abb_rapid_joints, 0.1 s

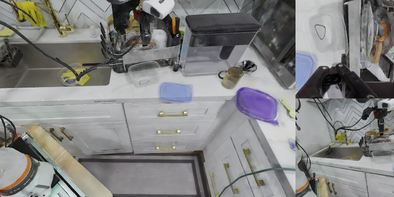R joints -6 2 -9 -105 20 118 22, 621 -94 219, 25 24 -94, 66 67 34, 57. Camera 163 -448 569, 49 36 -79, 59 -81 0
MoveAbsJ [-6.1,2.0,-8.8,-105.1,20.1,117.9,21.8], vmax, fine, tool0;
g_MoveTo 57.0;

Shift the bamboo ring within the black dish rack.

MoveAbsJ [-6.2,10.0,-8.7,-95.6,21.7,117.2,24.8], vmax, fine, tool0;
g_MoveTo 43.6;
